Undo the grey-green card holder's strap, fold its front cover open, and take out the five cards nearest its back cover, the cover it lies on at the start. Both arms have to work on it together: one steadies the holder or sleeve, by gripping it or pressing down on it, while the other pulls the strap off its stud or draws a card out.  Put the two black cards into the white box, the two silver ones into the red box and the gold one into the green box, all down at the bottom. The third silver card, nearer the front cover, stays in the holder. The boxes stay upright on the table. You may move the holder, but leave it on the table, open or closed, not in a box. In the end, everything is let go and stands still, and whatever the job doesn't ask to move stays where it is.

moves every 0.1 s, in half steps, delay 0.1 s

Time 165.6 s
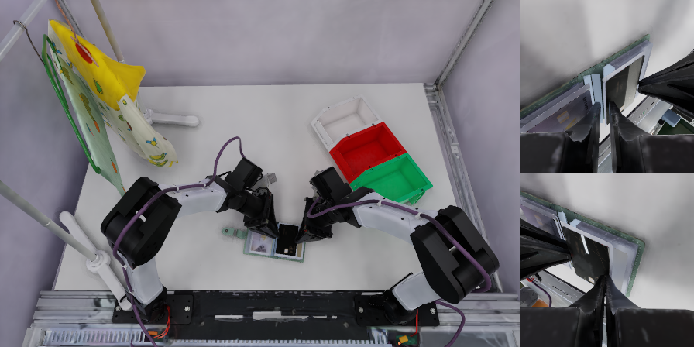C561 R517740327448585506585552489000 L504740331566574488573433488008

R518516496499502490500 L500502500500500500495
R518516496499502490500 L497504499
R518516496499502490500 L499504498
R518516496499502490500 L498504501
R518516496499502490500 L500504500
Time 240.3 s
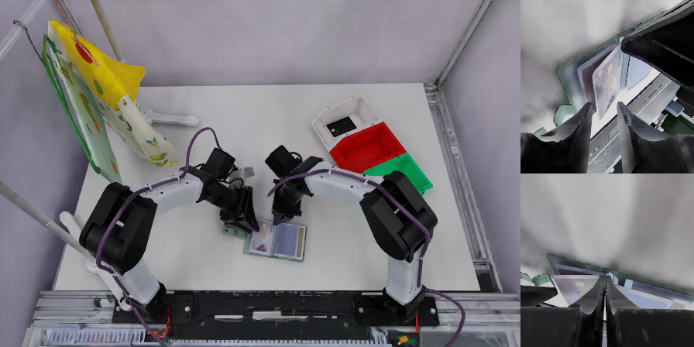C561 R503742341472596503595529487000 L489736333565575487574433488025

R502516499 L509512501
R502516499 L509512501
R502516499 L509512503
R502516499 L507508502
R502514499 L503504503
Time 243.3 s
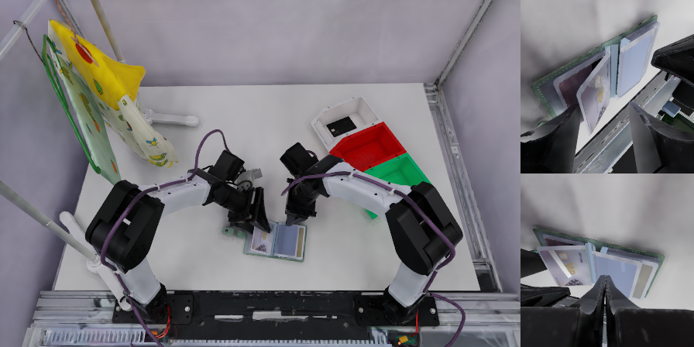C561 R513734337472596504595529485000 L495735333567573486572432488049

R574442457503494522500 L522456497
R571440454503492528500 L523458493
R567442453503492528500 L522462491497496503500
R566440451504490532500 L526470490497494505500
R562442453505490534500 L527476491497494505500
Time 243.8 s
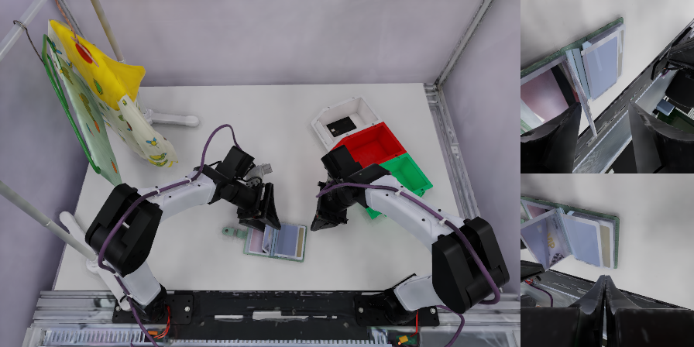C561 R528726331461592507590540484000 L502728332569571486569429486049

R559448449505488534500 L525482494498494507500
R539458458502488527500 L515488501500492506500
R514470466500486519500 L518500505501492508500
R498480473500486513500 L522512503499490511500
R495484478499488509500 L528514503501492510500
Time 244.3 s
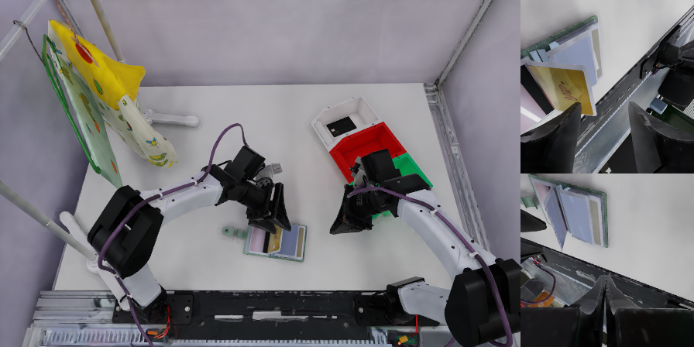C561 R537720327449586509584552485000 L508724330570570485568428486049

R497484484499492509500 L521518508501492508500
R498484486500494506500 L514526512501492508500
R497484490500496506500 L509528516502490508500
R496486495 L511528515504492507500
R498490501 L511526515504492507500
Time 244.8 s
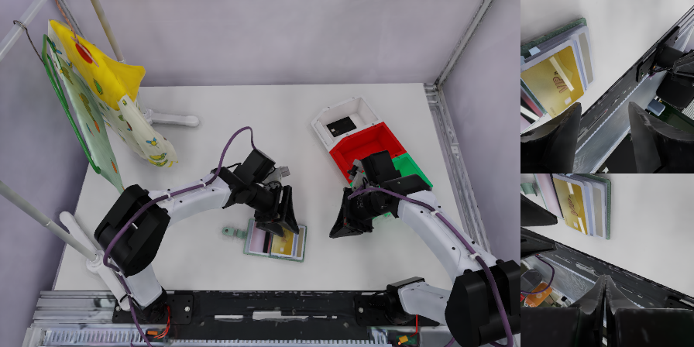C561 R537720324446584506583554488000 L513725328570570484569429487049

R499494504 L511528513504494507500
R500496506 L511528515502492508500
R500496506 L509526516504492507500
R500496506 L506520517504492507500
R500496506 L501516516504494507500
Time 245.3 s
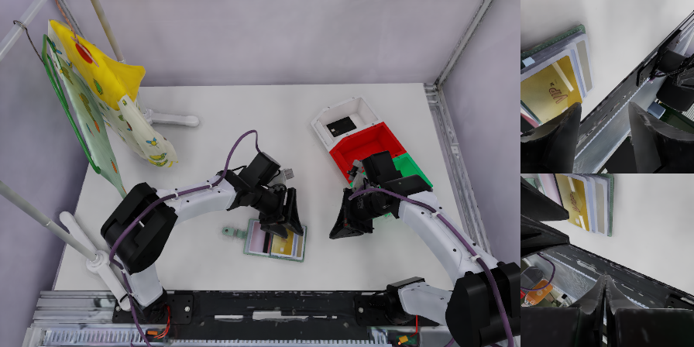C561 R537719323445584505583555488000 L516728328569570484569429488049

R500496506 L497516518504494507500
R500498506 L497516518504494507500
L495518516504494507500
L495518516504494507500
L494516514504494505500
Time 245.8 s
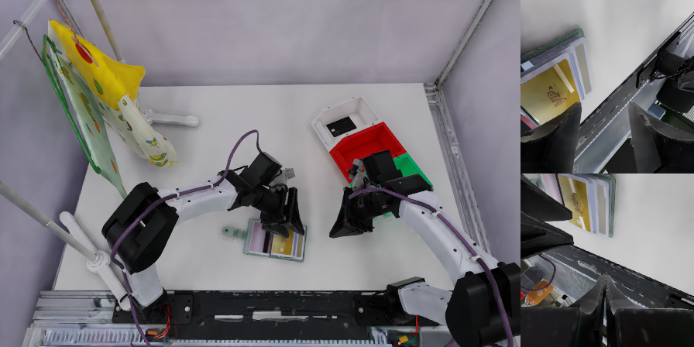C561 R537719324445583506583555489000 L516728328569571485570429488049

L497510509501496504500
L497504505
hold
hold
hold
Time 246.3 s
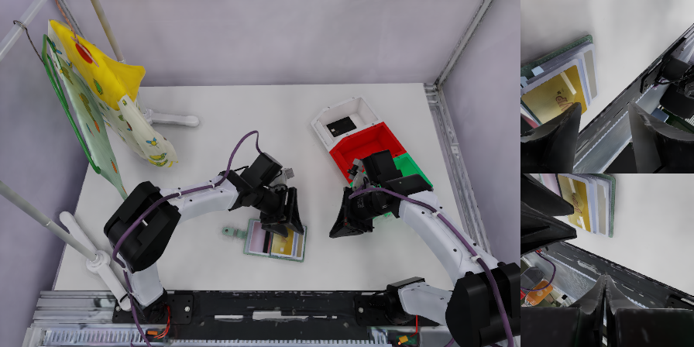C561 R537719324445583506583555489000 L516730329568573487571431488049

hold
R475516506499500492500 L476498504499500492469
R451530510498500482500 L454496508496500482469
R445536511498500480500 L447496506496500480477
R444540514497504478500 L430500499495502472500
R452540522499510477500 L433494494498508463500
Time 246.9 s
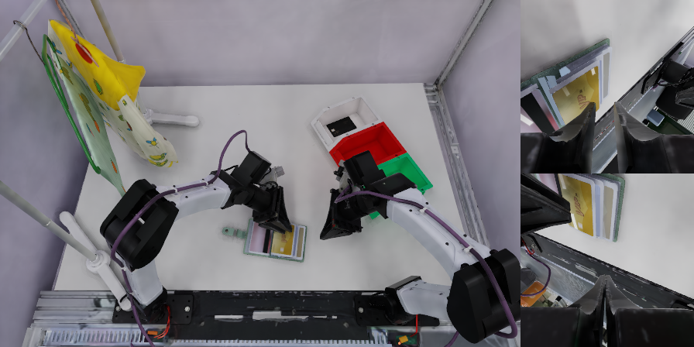C561 R530722323450587503586550492000 L510732333570570488570429493019

R450540522499510477500 L440494490500510462500
R445542520499508477500 L451496491503510463500
R465534515499510484500 L476488485505512471500
R471534514499510484500 L487492479505514475500
R475532512500508485500 L489494480503512478500
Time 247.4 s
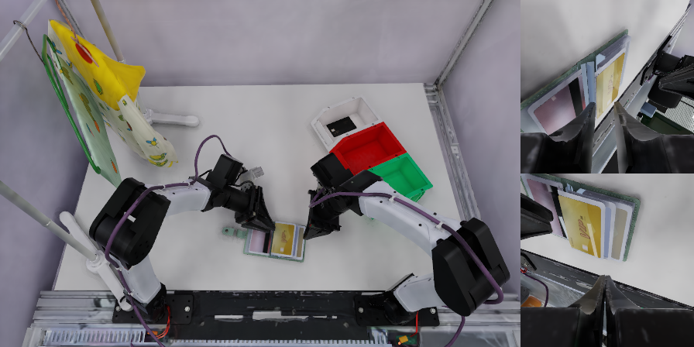C561 R521728326460592502591540490000 L501734334580559488559419495019

R472534511500506485500 L486502482502510480500
R479528507501504489500 L483508480500508485500
R487526504501504491500 L489510478499508490500
R489522504502504493500 L495512477498508492500
R489526504499502492500 L496514476496508493500
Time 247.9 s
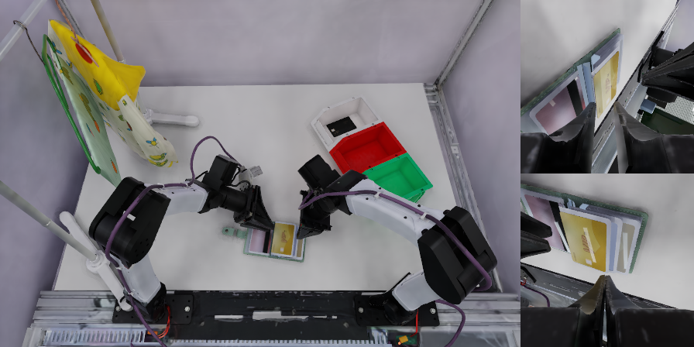C561 R517731327465594503593535489000 L500734335584553489553415492019

R488528502499502492500 L496516476494506496500
R488528502499502492500 L496516474494506496500
R488526502500502494500 L497514472494506496500
R490522501500502494500 L497512472494506496500
R492518501500502494500 L495510472492506496500
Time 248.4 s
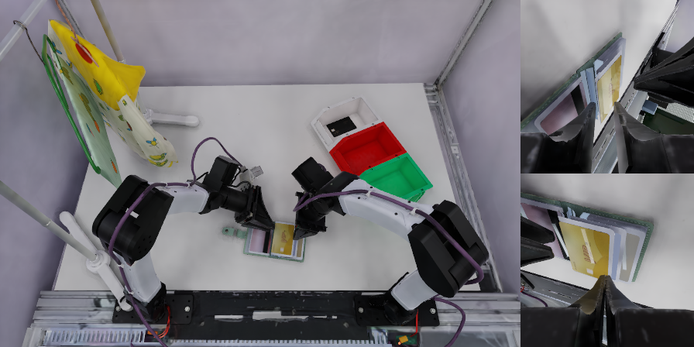C561 R515735328467594503594533488000 L501735335585552489551415490019

R496514499 L493508473491506497500
R497510499 L493508471491506497500
R499510498 L495506470491506497500
R499510498 L495506470491506497500
R499510498 L494504475493506498500
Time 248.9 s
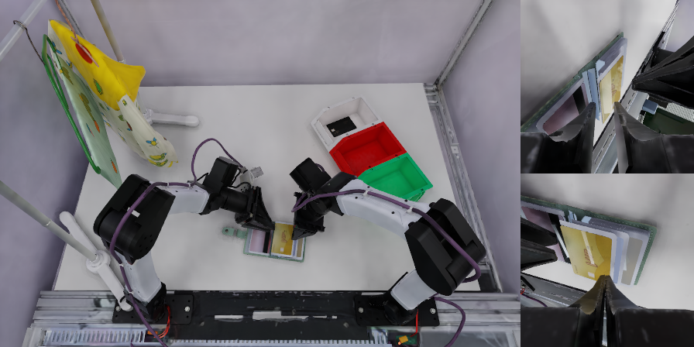C561 R515735328467594504594533488000 L501736335585551488551414491019

R499510498 L496502482495504497500
R501508497 L499500490
L498502494
hold
hold
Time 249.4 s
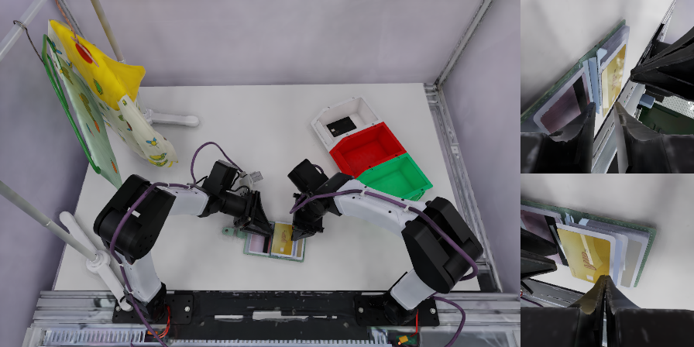C561 R515736328469595503594531488000 L500736332585550485549413493019

hold
R499510498
R497520499
R497526499
R501530496
R506532492 L506504500
R509532489 L513506500
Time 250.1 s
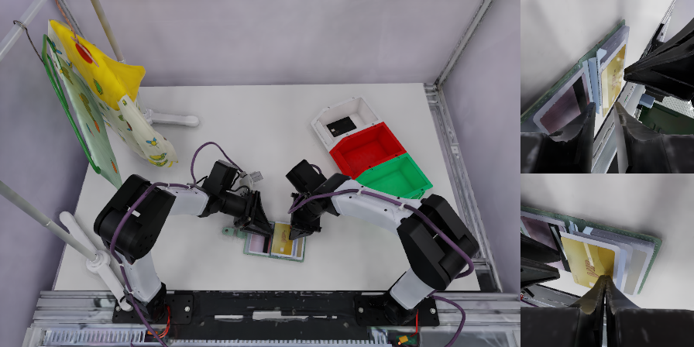C561 R513738329468595504594532488000 L500736332585550485549413493019

R509526489 L516510499
R511526488 L518510498
R513526489496500495500 L514506504
R515526489496500495500 L514506506
R515526489496500495500 L515508508501494504500
